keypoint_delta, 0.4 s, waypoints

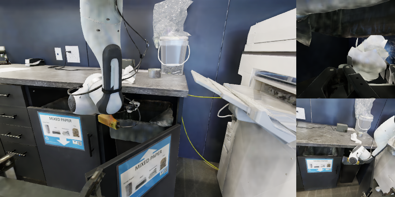R -83 298 772, 58 30 75, -79 0 61, 45. Camera 162, 1 31 95, 100 -2 0

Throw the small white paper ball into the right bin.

R504512519466504525525503479
